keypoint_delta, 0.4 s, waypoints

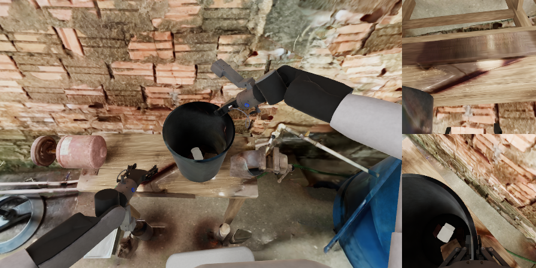R 61 604 490, -47 82 32, 68 11 72, 6. L -214 744 331, 10 65 76, -99 1 13, 70. Camera 837, 0 84 54, 100 0 0

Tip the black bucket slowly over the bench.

R484468498510503510501499503 L500500500500499500500500500
